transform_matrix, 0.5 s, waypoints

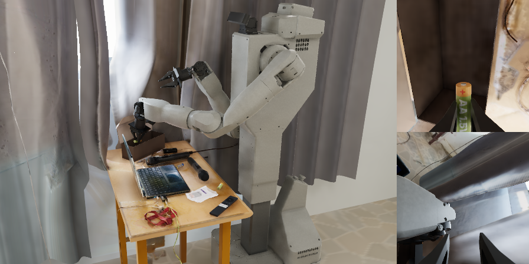R 477 -179 430, 95 -9 -31, 22 -51 83, 31. L 597 -271 107, 10 -27 -96, -55 78 -28, 13. Camera 976 1694 874, -33 -88 -34, -94 35 0
right matrix: 0.233 0.218 0.948 0.477 0.853 -0.513 -0.092 -0.179 0.466 0.830 -0.306 0.430; gripper: 0.031
left matrix: -0.827 -0.553 0.102 0.597 -0.558 0.785 -0.269 -0.271 0.069 -0.279 -0.958 0.107; gripper: 0.013

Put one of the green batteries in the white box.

right matrix: 0.233 0.218 0.948 0.477 0.854 -0.513 -0.092 -0.179 0.466 0.830 -0.306 0.430; gripper: 0.032
left matrix: -0.841 -0.535 0.078 0.607 -0.536 0.807 -0.246 -0.299 0.068 -0.249 -0.966 0.067; gripper: 0.009
